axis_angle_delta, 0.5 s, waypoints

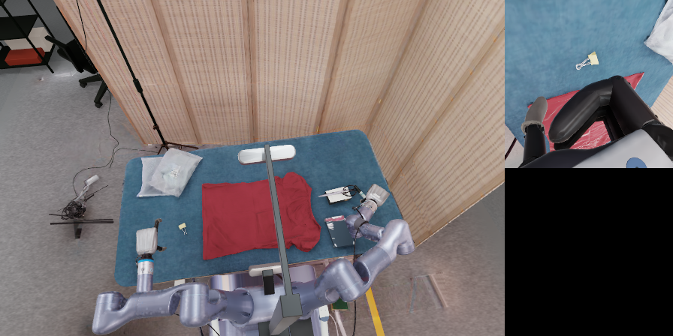R 429 -530 102, 41 18 -89, 66 -73 16, 46, tips -9 94 128, -20 136 142, -22 84 85, -39 81 76, -54 84 60. L 323 422 166, 43 -41 -80, 89 9 44, 105, tips 10 72 144, 16 169 138, 25 83 89, 39 87 72, 55 88 60. Camera -138 48 1376, 53 -4 -85, -11 -99 -2

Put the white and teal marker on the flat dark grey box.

right position: 3.6 -3.4 -5.6; rotation: 0.48 0.09 -0.87 19.9; gripper: 4.3; thumb: 0.0 0.0 0.0; index: 0.0 0.0 0.0
